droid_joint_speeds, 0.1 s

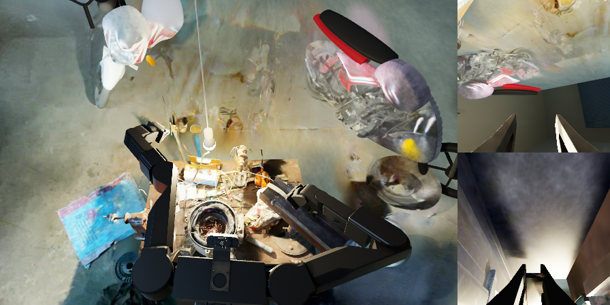R joints -95 68 114 -110 97 -5 -49, 394 -281 305, 24 27 -93, -75 67 0, 13. L joints 84 -8 82 39 71 79 12, 694 344 382, 66 -38 -65, 57 82 10, 35. Camera -107 -27 1446, 54 3 -84, 7 -100 1

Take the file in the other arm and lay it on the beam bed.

[0.05, -0.02, 0.00, 0.03, 0.06, 0.01, 0.07, 1.00, -0.03, -0.13, -0.23, -0.32, 0.04, -0.11, -0.22, 0.65]
